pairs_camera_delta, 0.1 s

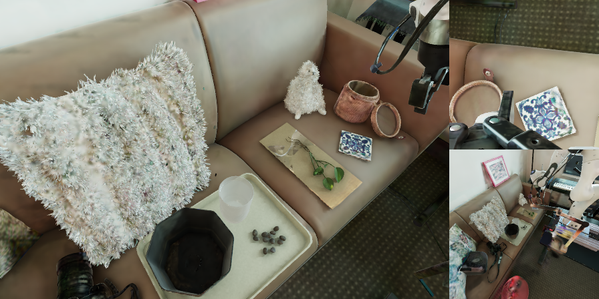R 459 -113 559, 42 56 71, -68 71 -16, 88. Camera 697, 2 -62 -78

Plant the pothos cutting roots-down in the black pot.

position x=-59 y=+38 z=+79 rotation rx=+1.5 ry=-6.6 rz=+12.3
